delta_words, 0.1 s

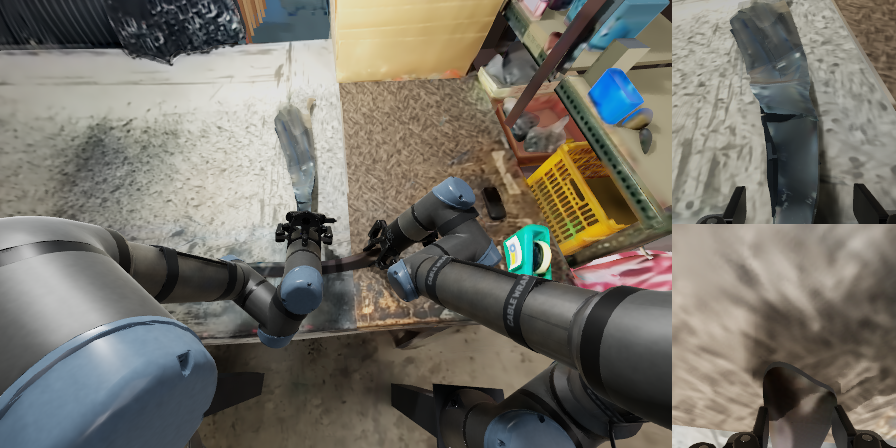R 97 740 273, -49 86 -13, 25 0 -97, 46. L -86 687 355, -9 62 78, 99 14 0, 74. Camera 761, 0 89 45, 100 0 0

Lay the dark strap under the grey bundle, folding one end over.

R right 0 tipaway 0 close 41 L left 2 down 9 away 12 tipaway 0 open 1
